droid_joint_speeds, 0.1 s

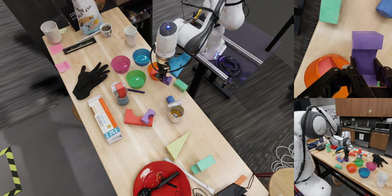R joints -3 -7 5 -139 1 133 77, 477 20 97, 0 0 -100, 97 24 0, 31. Camera 922 392 962, -30 -34 -89, -74 67 -1

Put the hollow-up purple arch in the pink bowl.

[-0.12, 0.11, -0.14, 0.18, -0.02, -0.07, -0.25, 0.99]
